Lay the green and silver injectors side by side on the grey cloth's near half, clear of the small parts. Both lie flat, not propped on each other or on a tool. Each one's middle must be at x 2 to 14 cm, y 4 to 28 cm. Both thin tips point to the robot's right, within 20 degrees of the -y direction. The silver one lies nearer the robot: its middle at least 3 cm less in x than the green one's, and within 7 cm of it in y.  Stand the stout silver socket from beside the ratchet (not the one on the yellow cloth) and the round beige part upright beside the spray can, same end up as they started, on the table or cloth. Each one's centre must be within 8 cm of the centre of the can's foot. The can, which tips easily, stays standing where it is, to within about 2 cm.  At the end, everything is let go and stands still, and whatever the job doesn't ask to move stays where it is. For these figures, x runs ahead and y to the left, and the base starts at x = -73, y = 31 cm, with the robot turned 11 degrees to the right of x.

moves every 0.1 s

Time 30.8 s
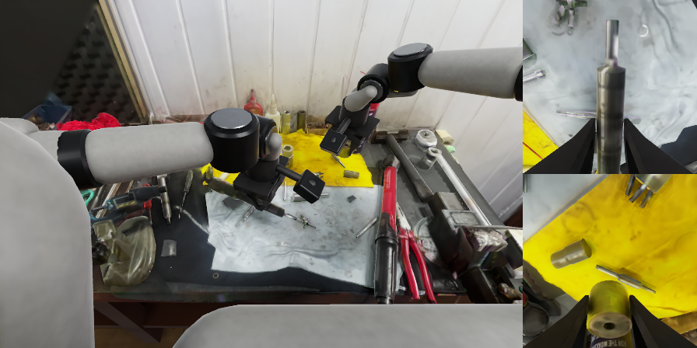C546 R553603375506599508420500560031e593521298 L502602332500600500457500410023e428537287

R518504501500473500490 L548503476500475500490e547503538
R517505500500473500490 L547502480502476500490
R513507499499474501490 L541502487503478500490
R509509498499474501490 L535507485501480500490
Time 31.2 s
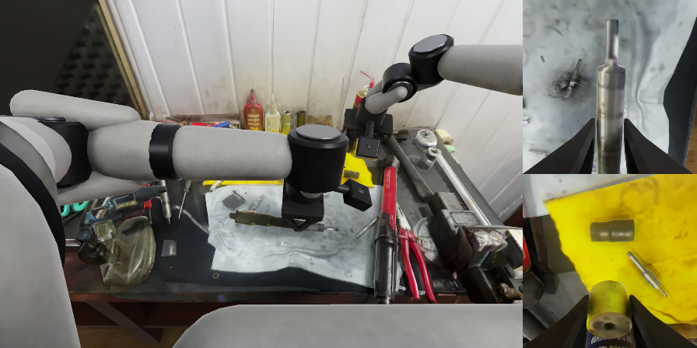C546 R562604376503599511402500522031e593523299 L521605320501600497490497401023e447539302

R504511499499481501490 L522511491502485501490e535491518
R501513498499487501490 L516514495503487502490e528503513
R500517499499493501490 L513517493501492502490e522504509
R500520500 L509518495501496501490e515503505
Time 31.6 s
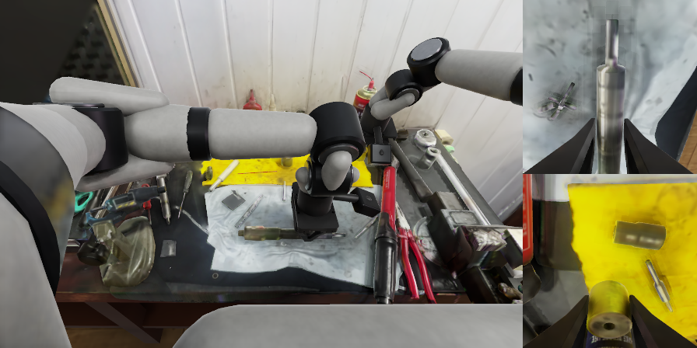C546 R565609377501599512400500507031e592527301 L525610319500600498503498400023e455538305

R498518499 L503515500
R496514499 L498510502
R495509499 L498508502
R496506499 L498507501e505485501
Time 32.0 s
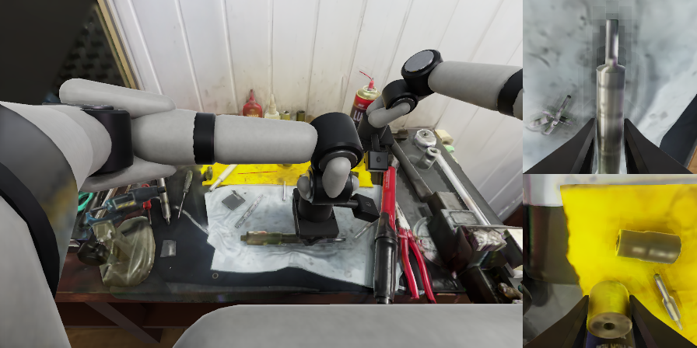C546 R565613377501599512400500507031e591530302 L525614319500600499503499400023e456538306

R497504498 L498505500e505485501
R497502499 L498501502
R497502499 L499502501
R497502498 L499502501
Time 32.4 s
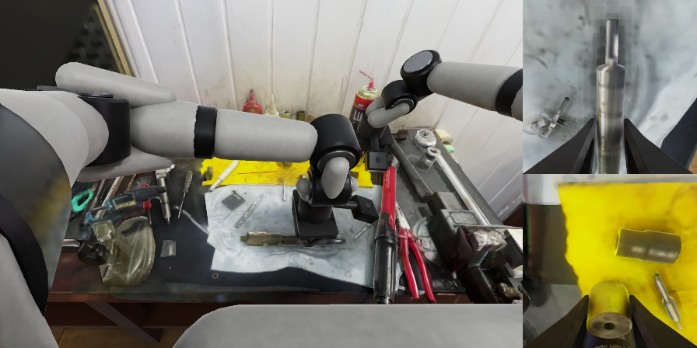C546 R565614377501599512400500507031e591530302 L525614319500600498503498400023e457534306

R498501498 L499502501
L499502500
hold
hold
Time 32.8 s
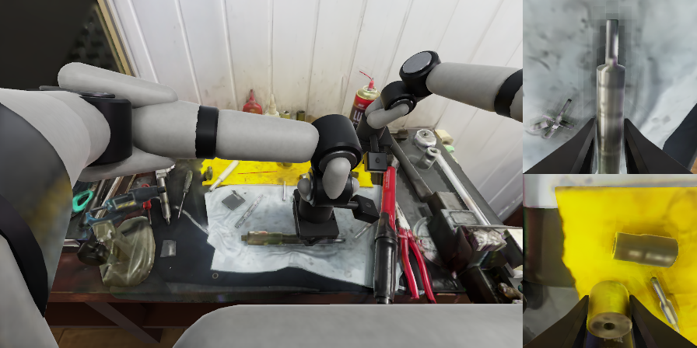C546 R564614377500599511400500506031e591530302 L526614319500600499503499400023e457535306

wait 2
R500501500500500500514 L499499501500500500514
R500502500500500500514 L499498501500500500514
R500501500500501500513 L499499500500500500513
L499499498e502490500
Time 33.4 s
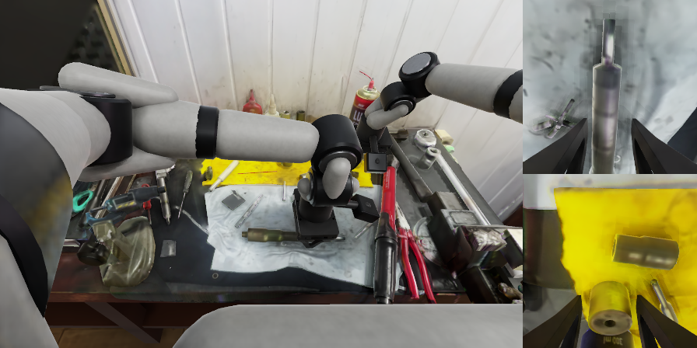C546 R564614377500599511400500506044e591530302 L526614320500600500503500400035e457534306

R500490498 L499492498e503481500
R500480497 L499484500
R505470495 L498475501
R511465494 L496469500
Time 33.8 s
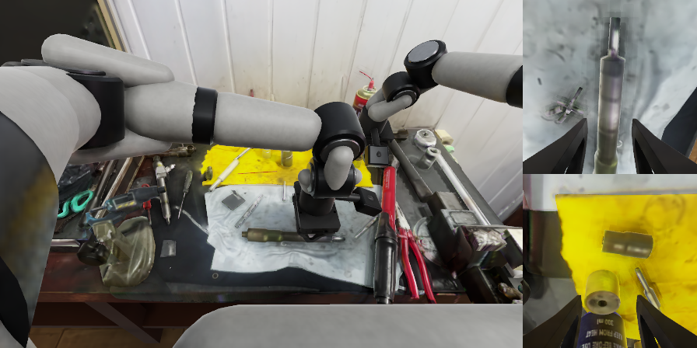C546 R563607375499599511400498506044e592526301 L525608320500600501502501400035e457526305

R513476494501505498509 L489474503498504500500e494453488
R512488495501509497509 L481483507497508500500e491449482
R513493493501518497505 L469489516499512499500
R517491490501524497500 L462493520498514497500
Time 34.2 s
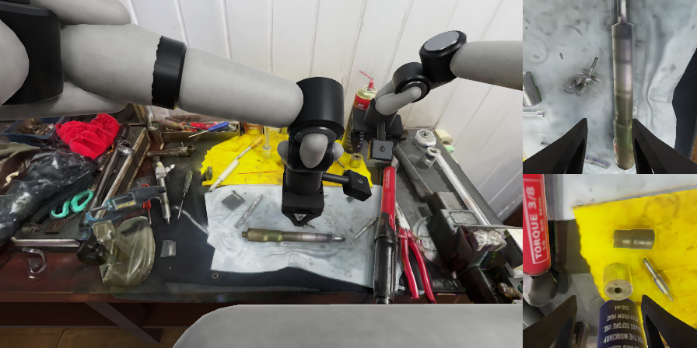C546 R566602372503599511403500523052e596520296 L518602325503600499488499401035e452511298

R523488490502527496500 L452497520497516498500
R526488489503529495500 L451495524497517497500
R526492486502529496500 L449496526498517497500
R525493485502529496500 L448497525498517497500
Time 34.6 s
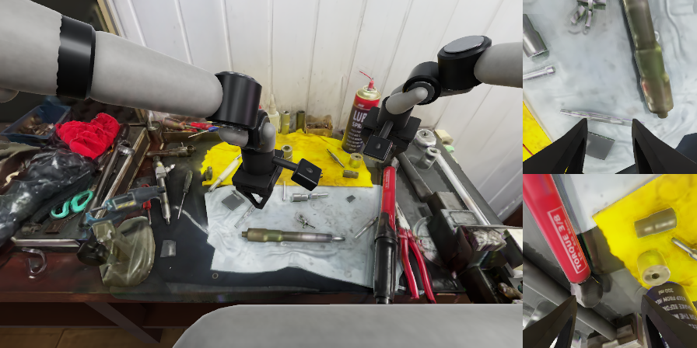C546 R572599368511599512417503555052e601514289 L502601334506600496465498406035e443503288

R526492489502529496500 L449498522496517497500
R525493490502528496500 L449499521496517497500
R523494493502527497500 L448501518496517497500
R521496493501525497500 L450501516496518497500
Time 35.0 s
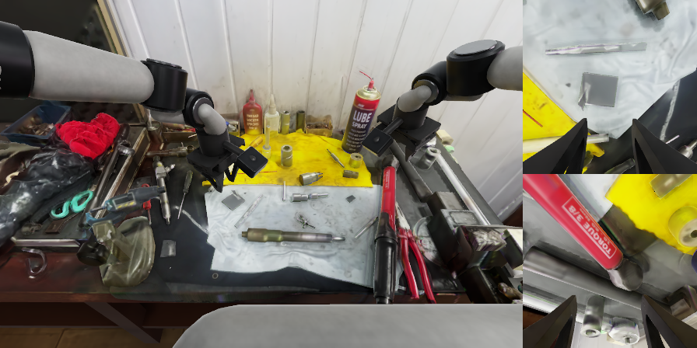C546 R582597366520597509449503586052e604511284 L480601345509599491438498421035e436506283

R523497496500523497500 L449501515496518497500
R526497498500521498500e504503498 L448503514496518497500e489521505
R531499504501524497500e503507503 L447504511496517497500e491524508
R538501509501528497500 L448507507495517497500
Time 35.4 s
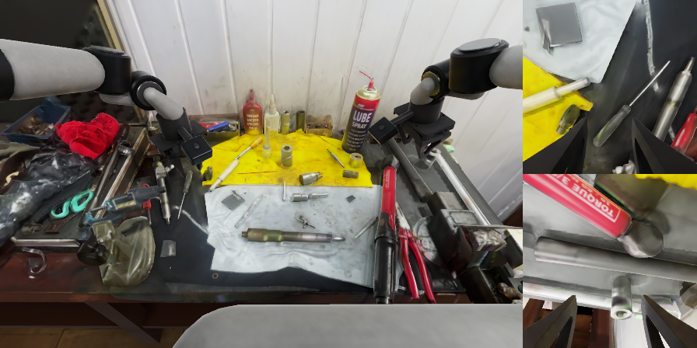C546 R593595367526596504479502598052e604512285 L459600353510599486420499441035e433513286

R539504512501529497500 L452507505495516498500
R533503515501528498500 L460506506496516497500
R523503513500522499500 L475504505497513497500
R518503509500518499500 L481505502497508498500
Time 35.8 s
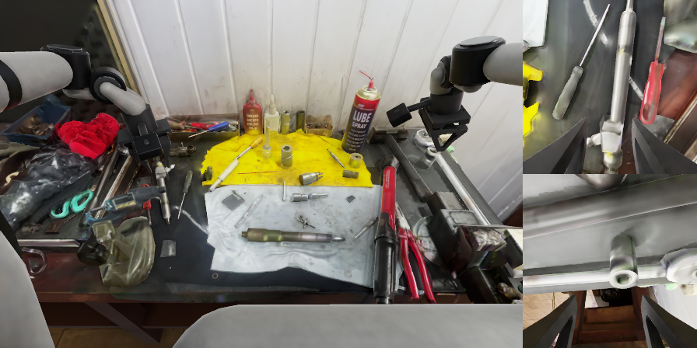C546 R606595373529596497512500599052e601516290 L443601356510598482411500455035e435521292

R511503505500512499500 L490505499498506499500
R507502503500507499500 L494503500499505499500
R503501500499504500500 L498500499499503499500
hold
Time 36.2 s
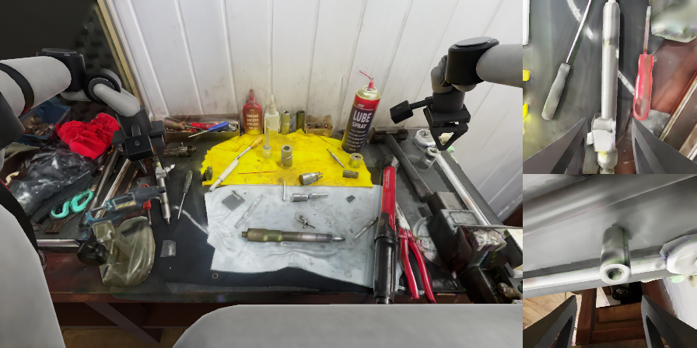C546 R610597375529595494523499597052e599519293 L439602357510597480408501460035e437525296

L501500498
L501500498
L501500498
L501500498
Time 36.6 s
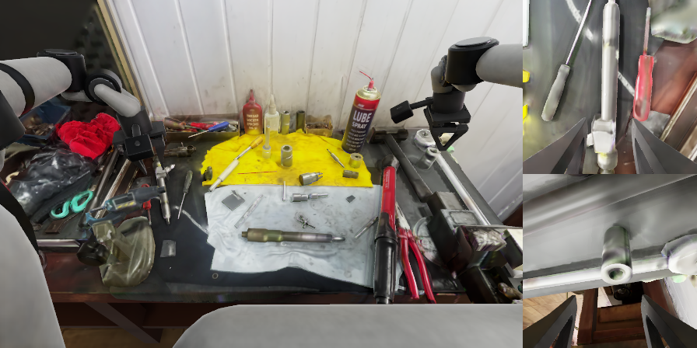C546 R610597375529595493524500597052e599519293 L439602356509597480408501460035e437525296

hold
hold
hold
R501507503 L501508499500502500500
R503515505501499500500 L501517499
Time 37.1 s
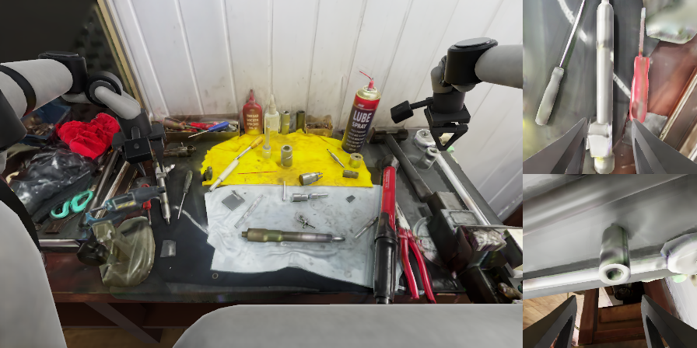C546 R610598375529595493525500597052e599520294 L438604355508597478408499461035e437526296

R502525503 L502526499499501499500
R500530502 L505529501
R499524502 L505524501
R498517502 L502519499
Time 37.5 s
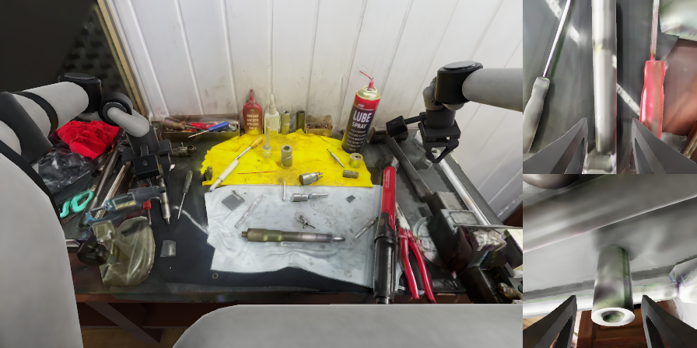C546 R611608375529595492525500597052e598525296 L439615355507597477407498463035e438534298

R498508502 L501510501
R499504502 L502505502e496507498
R499502502500499499460 L503502502501500499465e496505498
R499501502500499499460 L500501500501501500465
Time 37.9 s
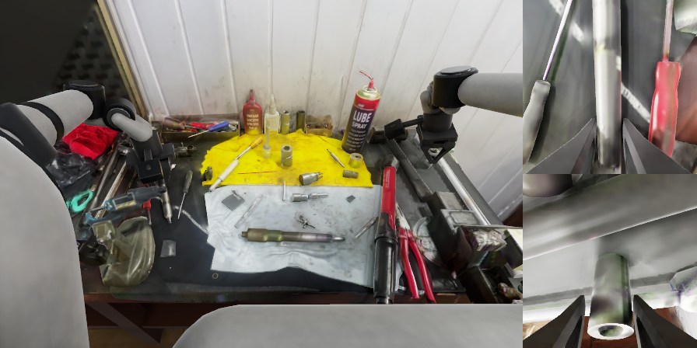C546 R611610376530595493524499597034e597527297 L441617356509597478407500464021e437536298

R499501501500499500461 L497500500501500500479
R499501500500499501470 L497500501500499500480
R499499500500499501470 L497498500500499500480
R500497500500499500470 L497496500
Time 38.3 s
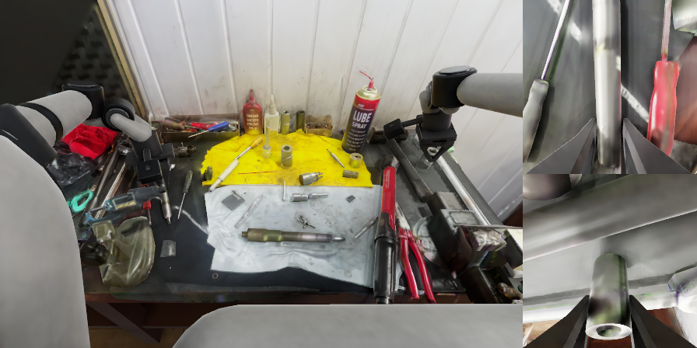C546 R611610376530595493524499597030e597526297 L440617356509597478407501464021e437536298

R499491500 L498491501
R500485500 L498487501
R500472500 L499476504
R503461500 L498465508
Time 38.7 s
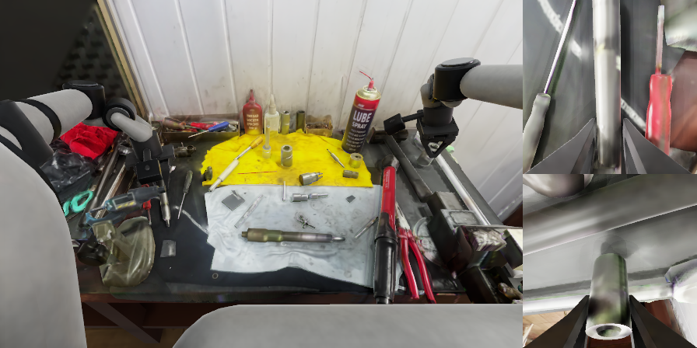C546 R610604376530595493523500597030e597524296 L441615353509596474407499465021e437534298

R504463501 L498464511503498500490
R503471501 L500470511503499500490
R501487499 L500483507
R501496499 L499490504e497496498
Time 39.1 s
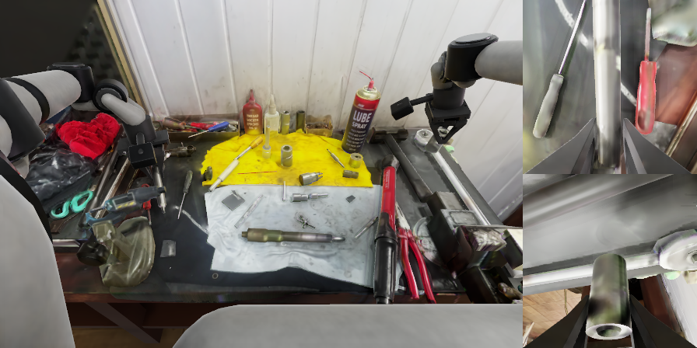C546 R610595377530595494524499597030e598519294 L440607355508597476407499463021e438529298

R501498499 L501493504e496497497
R501498498 L501494505
R501498499 L499494504
R501498499 L499494504
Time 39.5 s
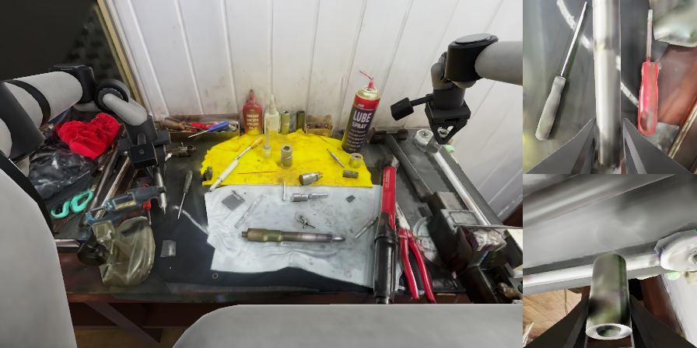C546 R610595377530595493523499597030e598519294 L440607355509597476407499464021e438530298

R501498499 L499494503
R501498499 L500494503
R501498500 L500496503
L501498502
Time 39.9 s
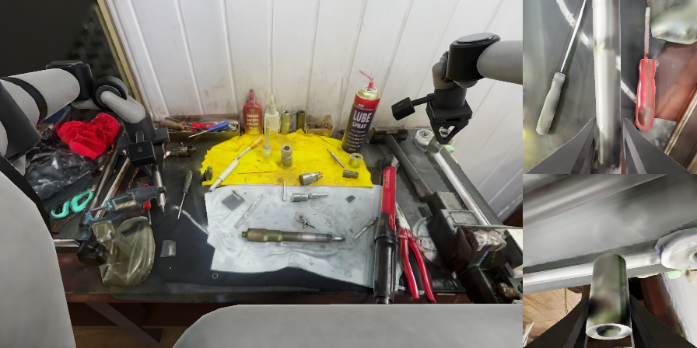C546 R611595376530595493524499597030e598519294 L440606356508597477407500464021e437529297

hold
hold
hold
R494499495 L507499498500496500490
R488498490 L514497496500493500490
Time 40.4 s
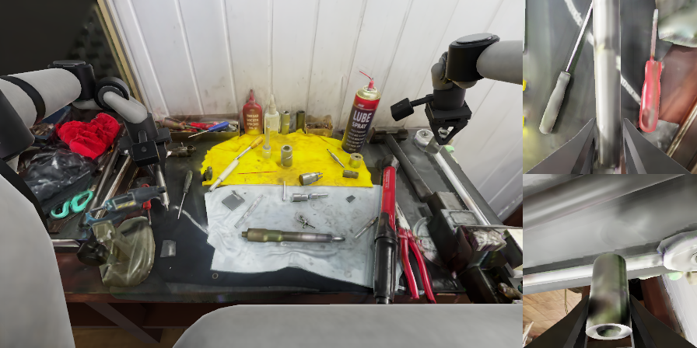C546 R609595375530595493523500597030e599518293 L442606355509597477408499460021e436527295

R475497477 L528492493501486500490
R467495468 L537488493502479500490
R459494462 L543485488502477499490
R457493461 L542486485502475500490
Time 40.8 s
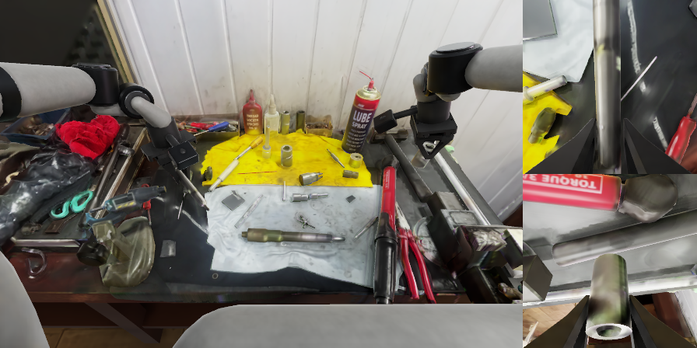C546 R593595361530595492523501597030e601513288 L459605350515597480424499435021e431518286

R454493470 L537488482501478500490
R453494480 L533490482501481500490
R451496502 L533493476501482500490
R444498517 L535495469501482500490
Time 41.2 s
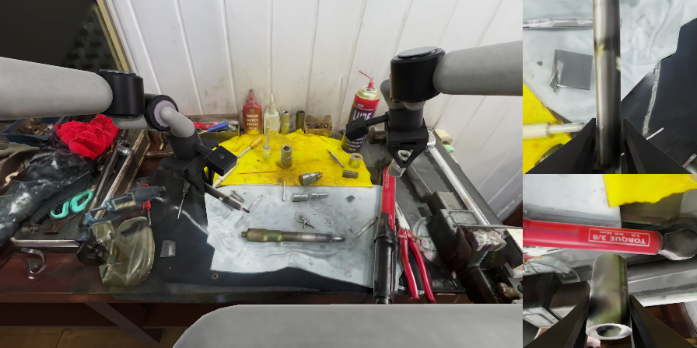C546 R575593355530595492524500597030e596511291 L474603340519597485446498416021e429509278

R441500530 L536496465501483500490
R442499538 L533496464502482500490
R444500540 L533497461501482500490e495494486
R445502539 L534498459501481499490e495499492
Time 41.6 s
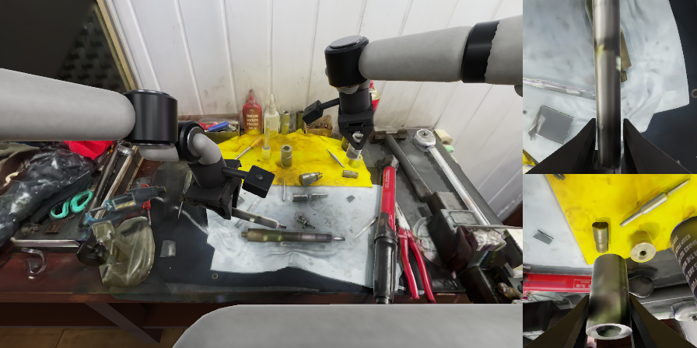C546 R558592368530595493525499597030e580515303 L486603326521597491467499406021e428505273

R460505543500499501490 L536500458501481499490
R474507547e440515516 L536502456500481500490
R492512546e437517512 L531506462499484500490
R501513546 L528508469499487499490
